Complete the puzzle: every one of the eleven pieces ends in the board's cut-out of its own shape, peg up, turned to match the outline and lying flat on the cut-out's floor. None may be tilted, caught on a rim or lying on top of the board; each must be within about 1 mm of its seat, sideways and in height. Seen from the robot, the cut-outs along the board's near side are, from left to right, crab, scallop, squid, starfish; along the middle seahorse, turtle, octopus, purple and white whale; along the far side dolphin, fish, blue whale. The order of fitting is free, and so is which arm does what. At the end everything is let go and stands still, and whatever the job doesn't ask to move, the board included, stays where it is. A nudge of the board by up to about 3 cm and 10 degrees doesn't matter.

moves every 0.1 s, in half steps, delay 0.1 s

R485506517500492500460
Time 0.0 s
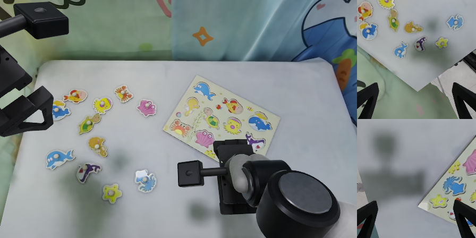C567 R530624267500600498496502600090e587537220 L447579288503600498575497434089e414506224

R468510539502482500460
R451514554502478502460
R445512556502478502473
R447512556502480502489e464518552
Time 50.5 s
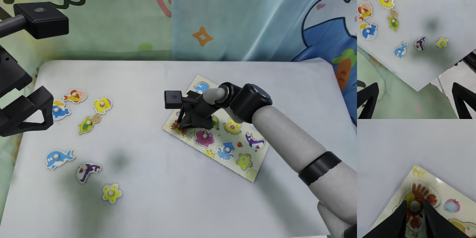C567 R507651308449584482491516598021e567573240 L447579288503600498575497434089e414506224

hold
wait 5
R491484488500492498507
R481466475502484498507
R466462460506474496505
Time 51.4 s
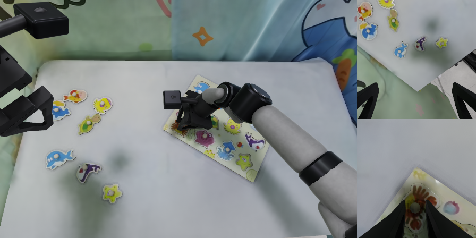C567 R504648307450585481486513598027e567572240 L447579288503600498575497434089e414506224

R462472450508470494500
R476488463504478494500
R474492463504480496500
R466494454508478494500
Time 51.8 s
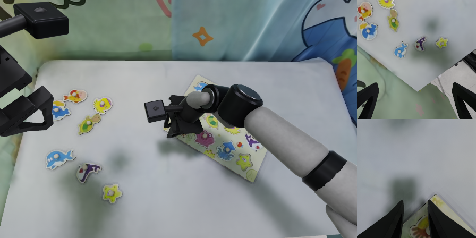C567 R498644300456587478471510595028e569569240 L447579288503600498575497434089e414506224

R460492456506478496500
R460492460506480496500
R458494458506478496500
R454496452504476496500
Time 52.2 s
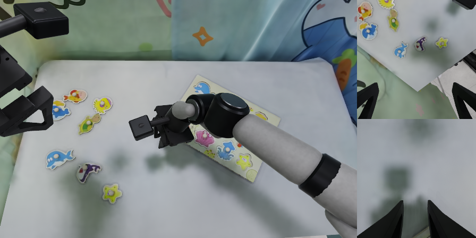C567 R489643289463590475454506589028e568568241 L447579288503600498575497434089e414506224

R454498452504476496500
R452498448506474496500
R456498454506478496500
R456500452506478496500
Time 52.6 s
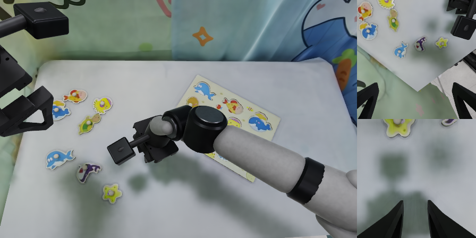C567 R481643281469591474442503581028e566568242 L447579288503600498575497434089e414506224

R456502452506476494500
R458500454504478496500
R456502454506476496500
R460504458506476496500
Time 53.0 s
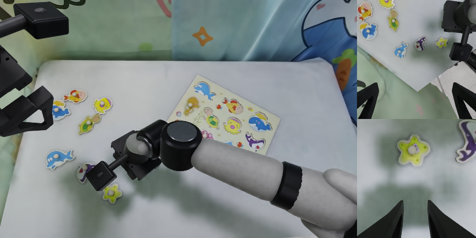C567 R473644273475594475430501571028e562568244 L447579288503600498575497434089e414506224

R460506454504478496500
R468506464504480496500
R475508471504482496500
R481508477504486496500
